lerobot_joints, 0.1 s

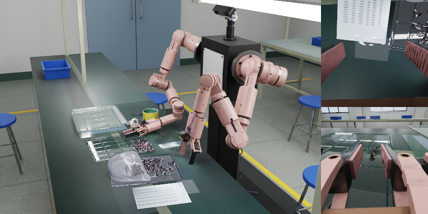R joints -65 94 16 -70 -66 70 106, 481 -101 19, 97 21 -10, 21 -98 0, 27. L joints -111 -74 101 -140 -31 137 -49, 381 446 121, 25 2 -97, 0 -100 -2, 81. Camera 935 1677 837, -32 -88 -34, -94 34 0
{"right_j1.pos": -65.3, "right_j2.pos": 94.5, "right_j3.pos": 16.2, "right_j4.pos": -70.1, "right_j5.pos": -66.1, "right_j6.pos": 69.8, "right_j7.pos": 105.9, "right_grip.pos": 34, "left_j1.pos": -110.5, "left_j2.pos": -74.0, "left_j3.pos": 101.0, "left_j4.pos": -140.3, "left_j5.pos": -30.9, "left_j6.pos": 136.6, "left_j7.pos": -49.2, "left_grip.pos": 100}

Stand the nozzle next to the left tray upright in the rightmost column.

{"right_j1.pos": -64.5, "right_j2.pos": 92.7, "right_j3.pos": 16.2, "right_j4.pos": -75.3, "right_j5.pos": -63.9, "right_j6.pos": 71.0, "right_j7.pos": 102.5, "right_grip.pos": 34, "left_j1.pos": -110.5, "left_j2.pos": -74.0, "left_j3.pos": 101.0, "left_j4.pos": -140.3, "left_j5.pos": -30.9, "left_j6.pos": 136.6, "left_j7.pos": -49.2, "left_grip.pos": 100}
